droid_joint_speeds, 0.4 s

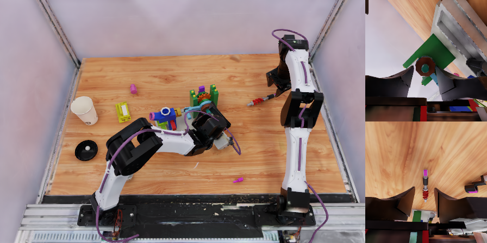R joints -6 153 153 -83 10 61, 511 -354 60, 10 -18 -98, -92 -39 -3, 54. L joints -57 120 68 18 -36 104, 385 -59 96, 85 -24 -47, -20 67 -71, 63. Camera -179 3 955, 51 4 -86, 1 -100 -4

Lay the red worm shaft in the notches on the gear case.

[0.00, 0.00, 0.00, 0.00, 0.00, 0.00, 0.38, -0.08, -0.17, -0.15, -0.06, -0.07, -0.06, 0.26]
